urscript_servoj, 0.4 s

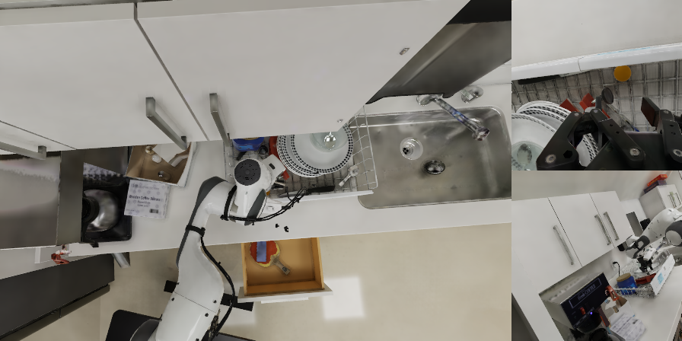R joints -9 60 -7 -49 -5 113 -17, 789 -208 156, 4 -19 -98, -10 98 -19, 60. Camera 670 -182 1167, 16 3 -99, 19 -98 1
servoj([-0.1492, 1.0393, -0.1230, -0.8509, -0.0895, 1.9809, -0.2995])
rq_move(82)

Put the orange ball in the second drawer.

servoj([-0.1513, 1.0966, -0.1213, -0.8819, -0.0859, 2.0695, -0.2955])
